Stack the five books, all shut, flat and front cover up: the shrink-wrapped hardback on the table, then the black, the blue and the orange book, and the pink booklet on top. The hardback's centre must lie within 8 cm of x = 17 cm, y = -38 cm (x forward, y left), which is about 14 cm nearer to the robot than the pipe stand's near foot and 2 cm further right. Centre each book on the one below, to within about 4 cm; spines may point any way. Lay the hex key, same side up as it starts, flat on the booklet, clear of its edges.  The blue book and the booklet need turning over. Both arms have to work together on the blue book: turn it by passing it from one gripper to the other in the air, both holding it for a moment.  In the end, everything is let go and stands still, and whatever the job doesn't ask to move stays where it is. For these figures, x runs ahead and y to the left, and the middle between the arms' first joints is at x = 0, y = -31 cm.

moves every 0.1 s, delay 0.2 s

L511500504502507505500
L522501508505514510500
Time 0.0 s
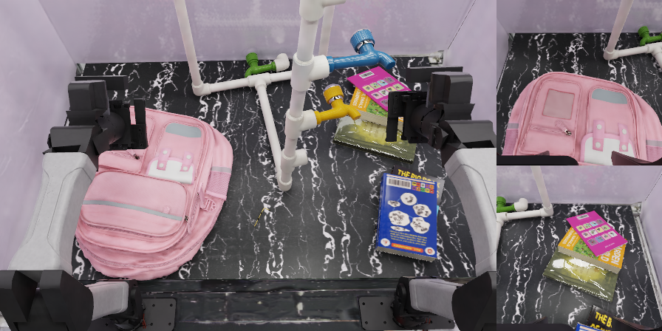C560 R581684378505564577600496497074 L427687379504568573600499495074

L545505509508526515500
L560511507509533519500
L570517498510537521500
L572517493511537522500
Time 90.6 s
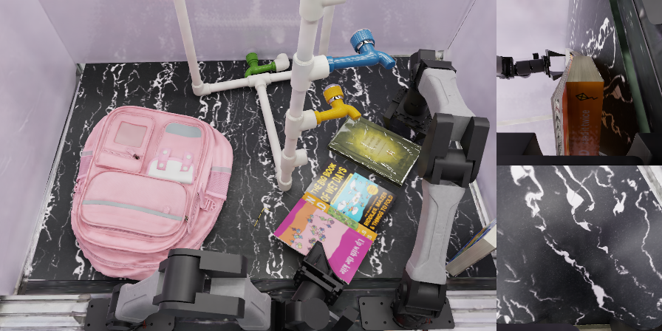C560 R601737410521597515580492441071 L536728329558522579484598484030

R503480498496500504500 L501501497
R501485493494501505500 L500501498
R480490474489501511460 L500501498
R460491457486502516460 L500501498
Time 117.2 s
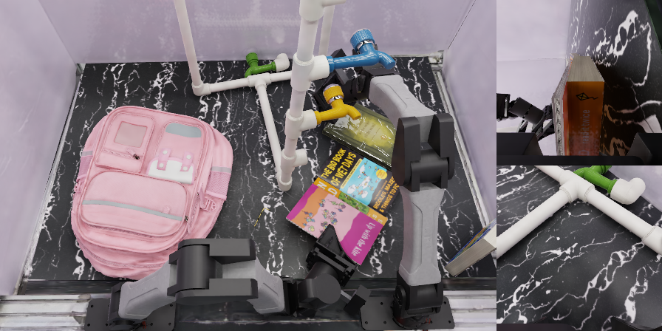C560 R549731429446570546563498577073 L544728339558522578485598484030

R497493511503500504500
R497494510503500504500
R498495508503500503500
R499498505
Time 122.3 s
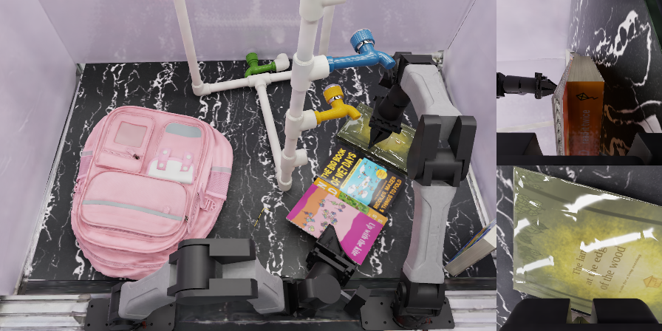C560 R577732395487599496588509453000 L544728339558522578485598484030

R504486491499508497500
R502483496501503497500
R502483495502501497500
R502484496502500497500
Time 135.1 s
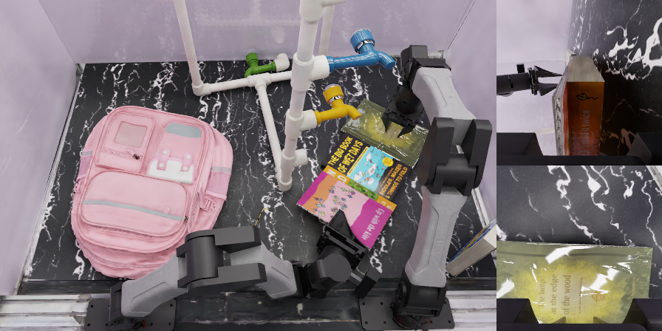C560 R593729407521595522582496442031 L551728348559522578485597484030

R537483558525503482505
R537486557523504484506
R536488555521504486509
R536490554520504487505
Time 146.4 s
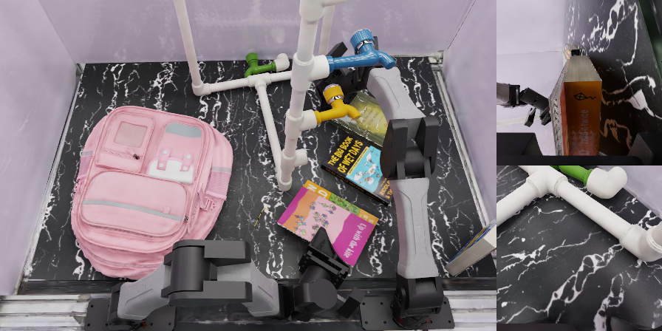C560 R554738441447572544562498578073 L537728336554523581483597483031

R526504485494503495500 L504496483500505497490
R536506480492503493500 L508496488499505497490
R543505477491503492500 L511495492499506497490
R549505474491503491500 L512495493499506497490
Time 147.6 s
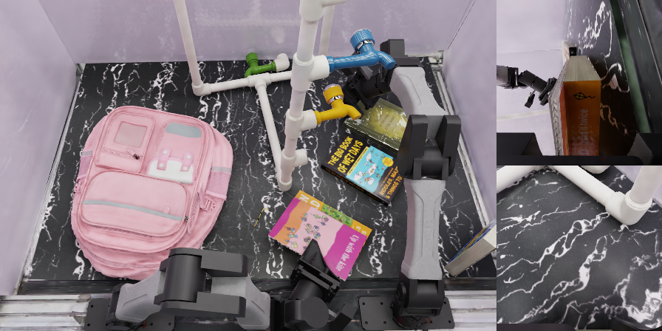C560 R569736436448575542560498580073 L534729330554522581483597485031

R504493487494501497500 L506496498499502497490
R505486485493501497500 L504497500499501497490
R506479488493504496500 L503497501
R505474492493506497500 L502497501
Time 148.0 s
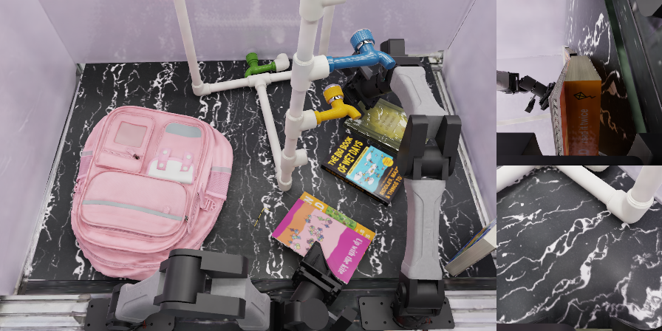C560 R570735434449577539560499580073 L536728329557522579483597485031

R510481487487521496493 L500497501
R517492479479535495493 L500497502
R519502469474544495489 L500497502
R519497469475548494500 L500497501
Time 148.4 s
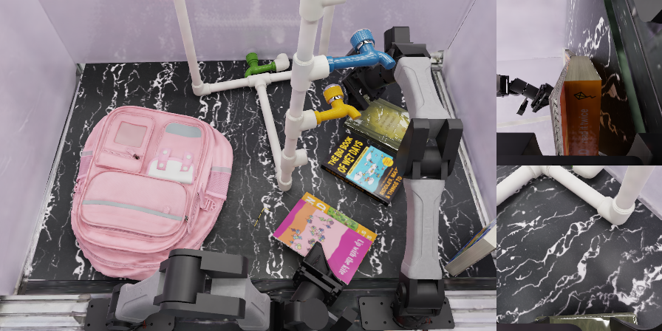C560 R572728432457581540571503571062 L536728329558522578483597485031

R518492470478549494490 L500497501
R516488469480550494500 L500497502
R514486467481550495494 L500497501
R513484465482550495500 L500497501
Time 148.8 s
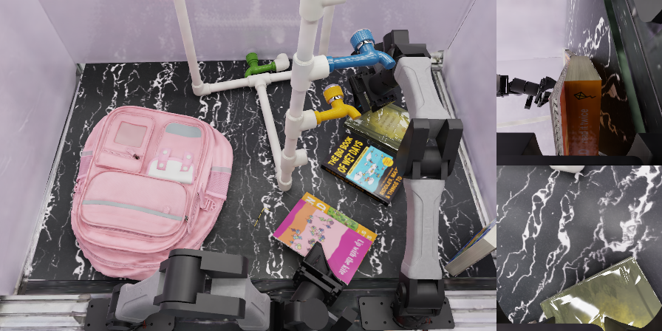C560 R578731423479593531594511531048 L536728329558522578483597485031

R513481463484550495500 L500498501
R513481463485551495500 L500498501
R514482463486550493500 L500497501
R517483465487549492500 L499498501
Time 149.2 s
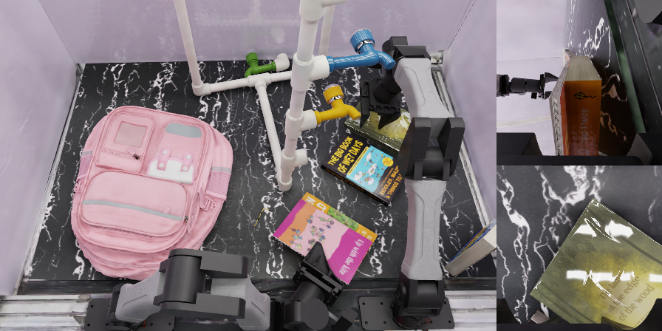C560 R579732411494599515598508485050 L536728329558523578483597484031

R515484472491539493500 L499498501
R511485477494529494500 L499498501
R507484488499518495500 L499498501
R504483496502510497500 L499498501
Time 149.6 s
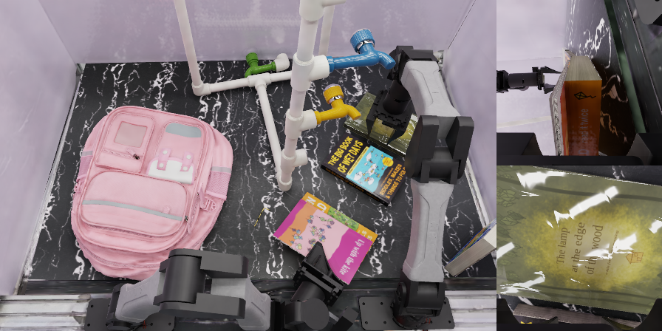C560 R583732401504600499585496448050 L536728329558523578483597484031

R502483500504506498500 L499498501
R502483501504504498500 L500498501
R503483501504503498500 L500498501
R502483501504502498500 L500498501
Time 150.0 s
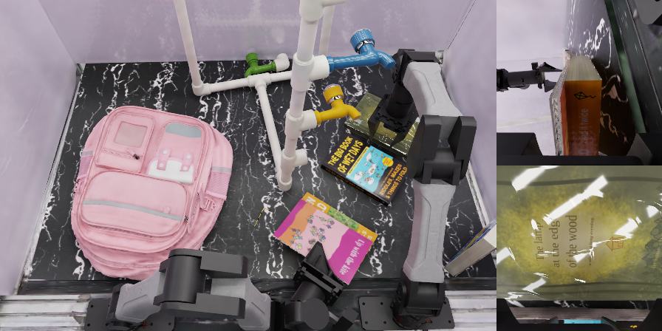C560 R583732400506600497581494442050 L536728329558523578483597484031

R502485501504502499500 L500498501
R501491501
R501498500
R501504500
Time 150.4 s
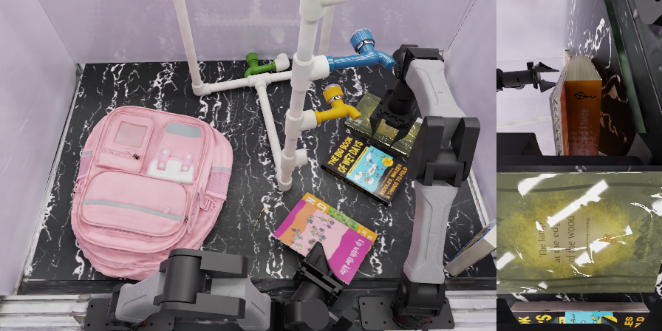C560 R584726400507600501580495440050 L536728329558523578483597484031

R501505500
R501505500
R500505500
R500505500
R500505500
R500504500
R500504500
R500504501
R500504500
R498513500498499502500
R497522500496499504500
R496525497495500504500
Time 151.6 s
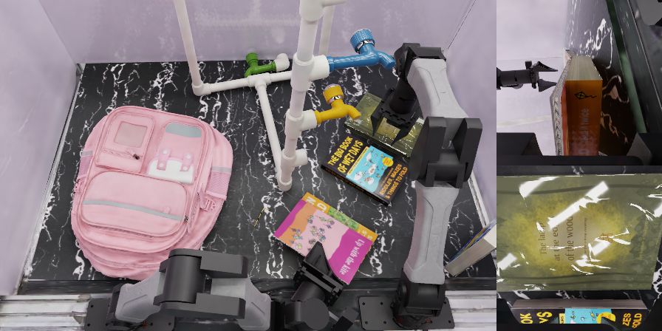C560 R584727400507600501580495440050 L536728329558522578484597484031

R497523495495500504500
R491512490493499506500
R486502487492499508500
R481499483493499508500
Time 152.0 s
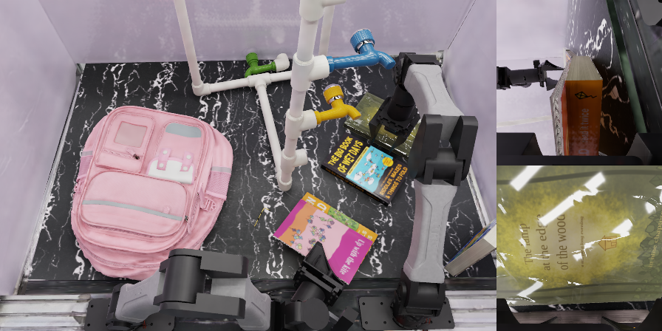C560 R584734398505600494579492440050 L536728329558522578484597484030

R477497479495500507500
R472496469494500508500
R469491465494500508500
R466485466495498507500
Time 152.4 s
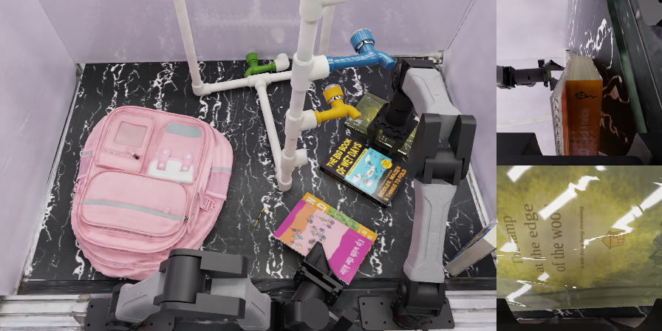C560 R582738394502599489579492439050 L536728329558522578484597484030

R465485468496498507500
R467486470497499507500
R469485472497499506500
R473486475498499505500
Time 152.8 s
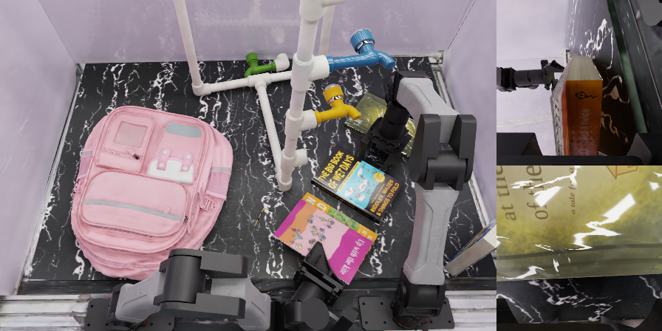C560 R575738383498599483580491440050 L536728329558522578484597484030

R476486478499499504500
R488483492501499503500
R498481504502499502500
R505468516503499501500
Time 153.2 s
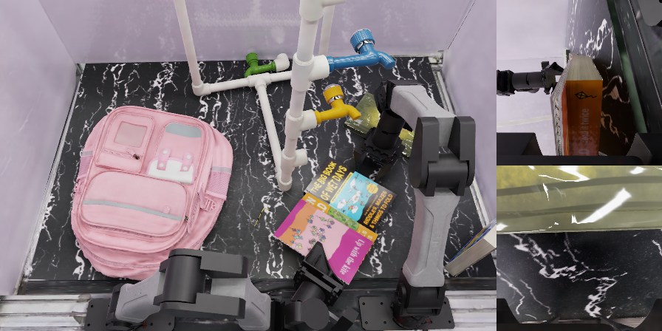C560 R571738377497598480580490441050 L536728329558522578484597484030

R510457524505498500500
R525471550515497493508
R539491568523496487508
R548504576525496482511
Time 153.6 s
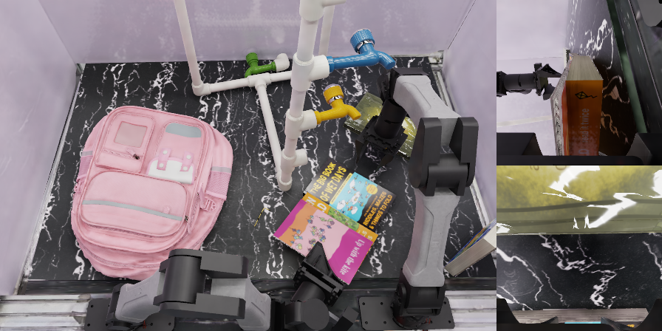C560 R573728386498599489581496441053 L536728329558522578484597484030

R553506581526496479506
R555498585529498477511
R557488588532499476506
R558483587533499477507
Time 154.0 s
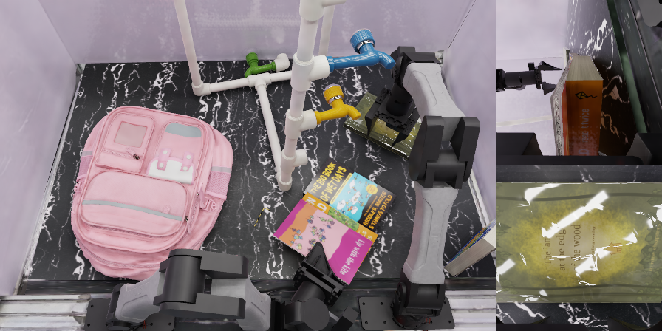C560 R588731408515598513581495441067 L536728329558522578484597484030

R558483587533500477500
R547490568525500482500
R535496549518500486500
R519497528510499491500
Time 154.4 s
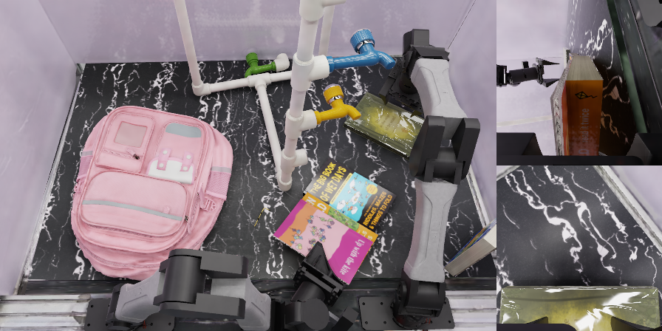C560 R604729431534585540579497439073 L536728329558522578484597484030

R508494517507499494500
R503491512505499497500
R501492509504499498500
R500494506502498498500
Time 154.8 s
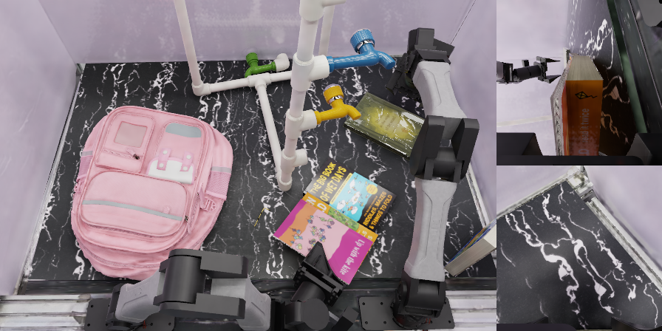C560 R609730437540580546579496438073 L536728329558522578484597484030

R500494506502498498500
R500494505
R500495504
R500497503
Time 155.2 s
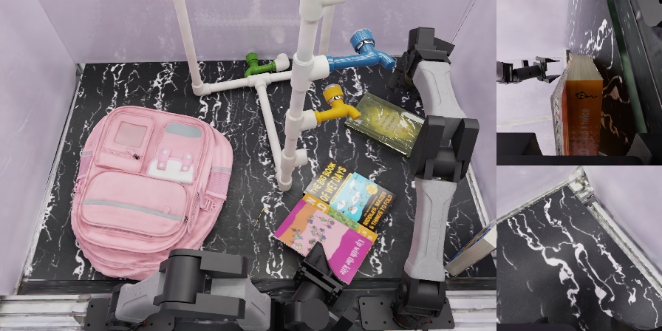C560 R609729438540579547579496439073 L536728329558522578484597484030

hold
hold
R499502499
R499503498
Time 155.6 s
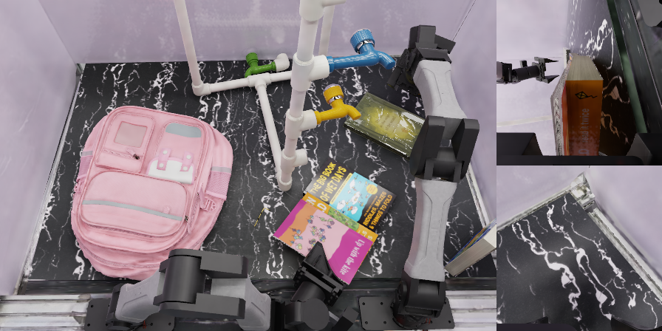C560 R609728439541578548580496439073 L536728329558522578484597484030

R500503498
R500503498
R500503498
R499503499
R500503499
R500502499
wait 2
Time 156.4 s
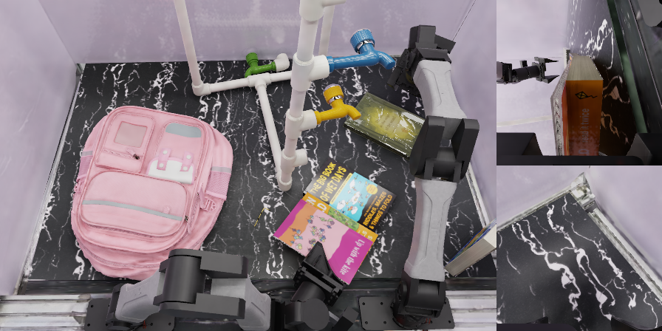C560 R609728439541578548580496440073 L536728329558522578484597484030

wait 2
R499508501501500500500
R499517504503500500500
R500522502501500500500
R500517500
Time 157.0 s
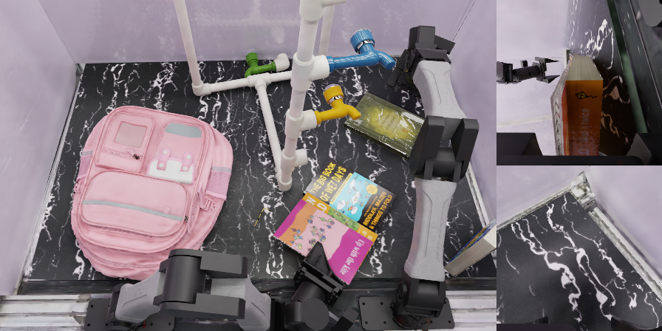C560 R609731439540578548580496440073 L536728329558522578485597484030

R502504507504500500500
R503501509505500500500
R497498502504500500500
R491499493
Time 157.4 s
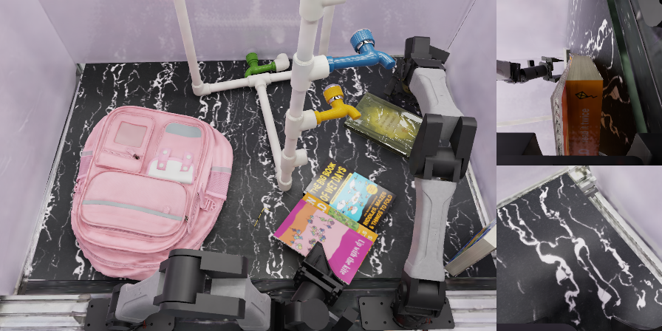C560 R609737438540579547580495440073 L536728329558522578485597484030

R487503482498500502500
R500500500500500500500
R500500500
R501500502
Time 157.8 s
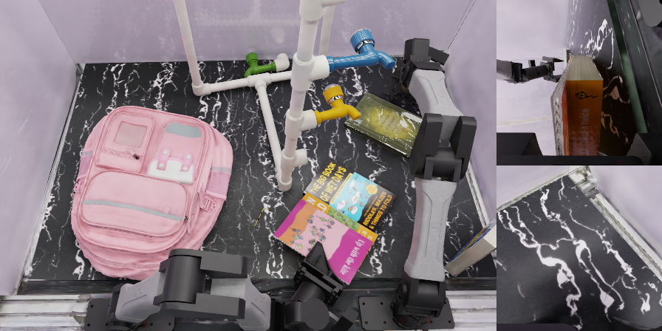C560 R609738438541578548579496439073 L536728329558522578485597484030

hold
R499500498
R500500498
R501496498
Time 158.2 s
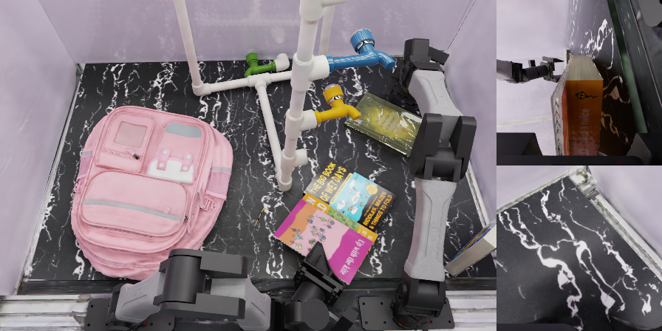C560 R609738439541578548579496439073 L536728329558522578485597484030

R501493499
R496493494
R491494488
R488498480497499502500
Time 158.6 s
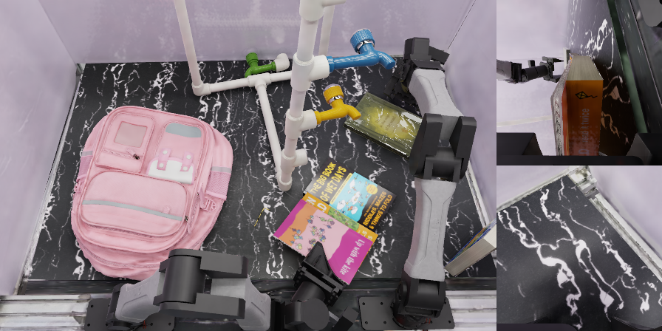C560 R609737438541578547579496439073 L536728329558522578485597484030

R485498473493498503500
R480499466488498506500
R474501460484497508500
R468501454481497511500
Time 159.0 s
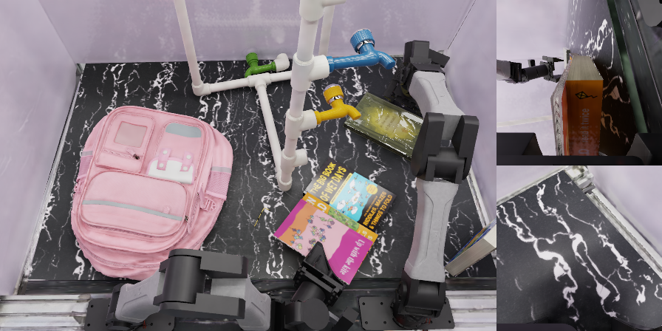C560 R609738435541579546578496438073 L536728329558522578484597484030

R465500450479497512500
R462500447478497514500
R460500445477497515500
R460499446478497516500
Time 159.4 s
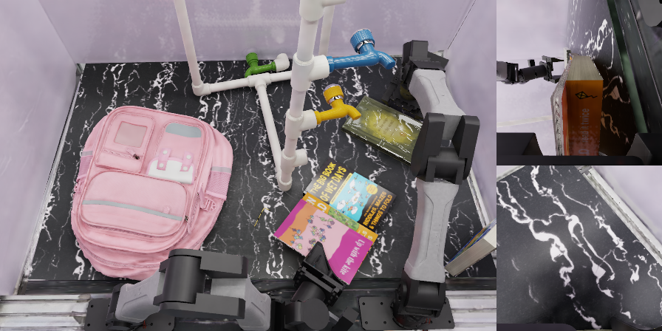C560 R605737428536585537578493438073 L536728329558522578484597484030

R460498448479498516500
R465497455482498514500
R469495463485498511500
R475495471489497508500
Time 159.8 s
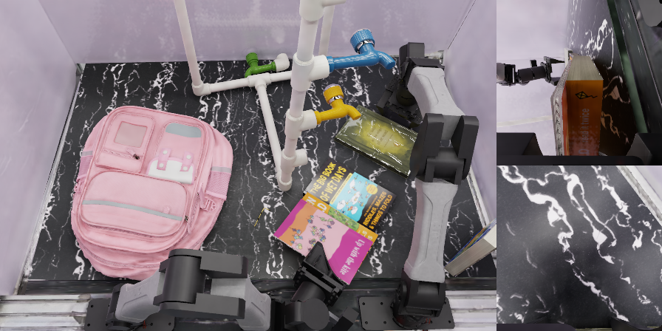C560 R599738420528592526579493439073 L536728329558522578484597484030

R479495479492497506500
R488493490496498504500
R494492498499499503500
R495485497498499503500
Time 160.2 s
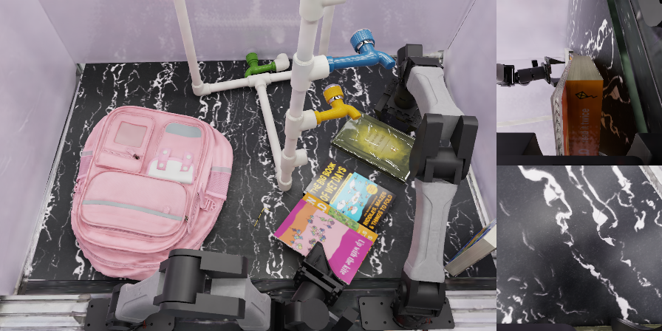C560 R597738417526594522579492439073 L536728329558522578484597484030

R496480498497499503500
R495476499498499504500
R495474499498499504500
R479473477494499510460
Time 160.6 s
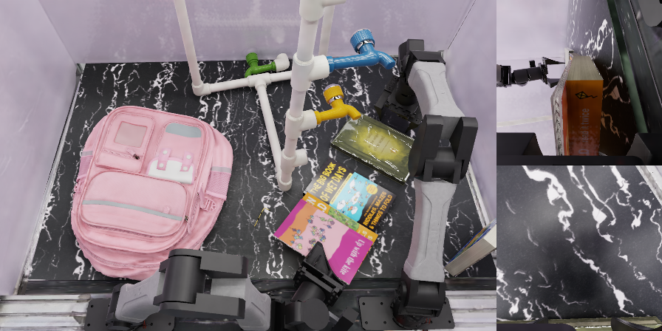C560 R596732418524595521580493440073 L536728329558522578484597484030

R463472458490498515460
R451484438486498520460
R444484434488498523462
R444488435491500523484
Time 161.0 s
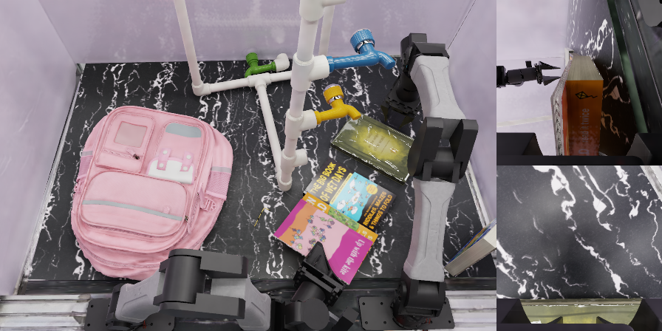C560 R591730408515598510581493441017 L536728329558522578484597484030

R449494438493501522500
R461497450495502517500
R471498461497502513500
R481494484503502508500
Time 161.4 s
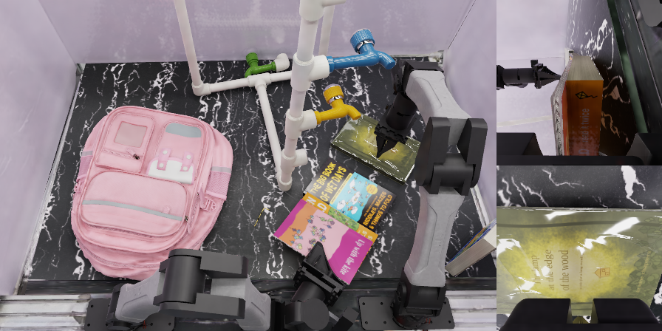C560 R577731383496599489582497443000 L536728329558522578484597484030

R488490499506502505500
R491487508508502504500
R493487509509501503500
R493487508508501502500
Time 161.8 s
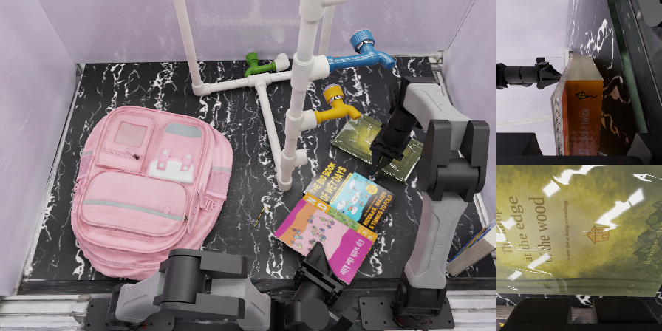C560 R575733378491599485581499442000 L536728329558522578484597484030

R494487507507501502500
R495488505506501502500
R496494502503501501500
R498499500
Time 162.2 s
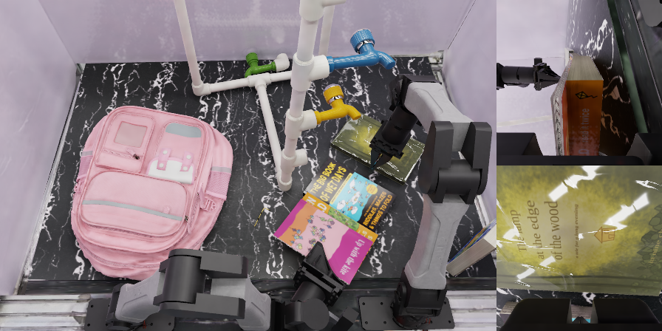C560 R573729379490599491581503441000 L536728329558522578484598484030

R499503498
R500503498
R500503498
R500502499
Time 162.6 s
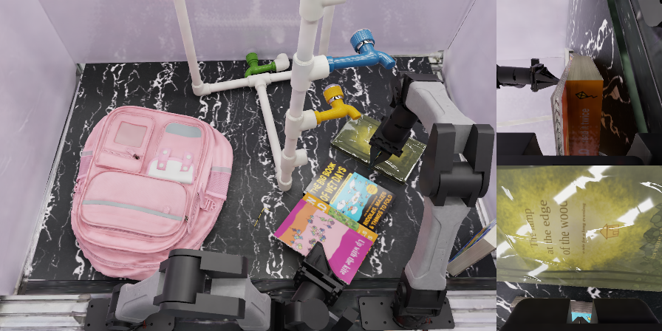C560 R573729380489599493580505441000 L536728329558522578484598484030

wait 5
R499510499501500500500
R498518500
R498517500
R498513501
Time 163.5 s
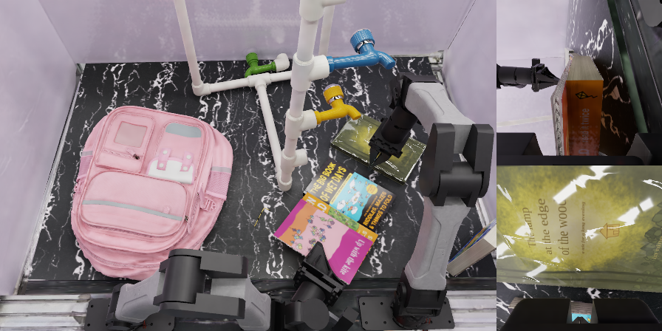C560 R572731378489599492581504441000 L536728329558522578484598484030

R498512501
R496510495
R495505494500500500500
R495499496
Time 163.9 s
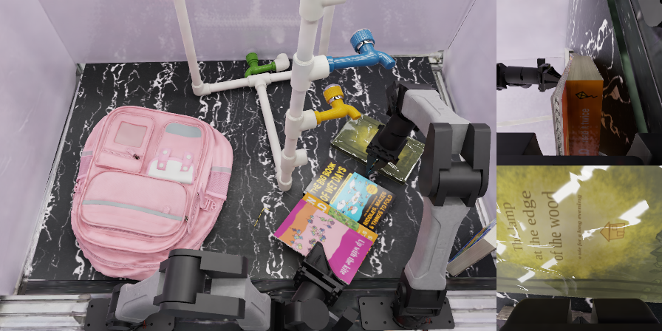C560 R572736377489599491581504441000 L536728329558522578484598484030

R495495494500500501500
R494494491498500502500
R494493488496500502500
R494493488496500503500
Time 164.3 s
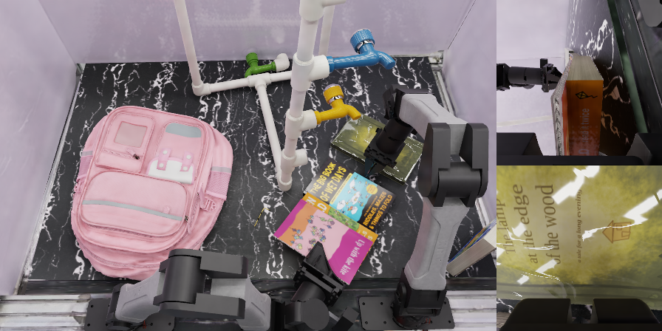C560 R571737377490599493581504441000 L536728329558522578485598484030

R493493486495499503500
R492493483494499503500
R492493483494499503500
R492493483494499503500
R492493483494499503500
R492493483494499503500
R492494484494499503500
R493494485494499503500
R493494486494500503500
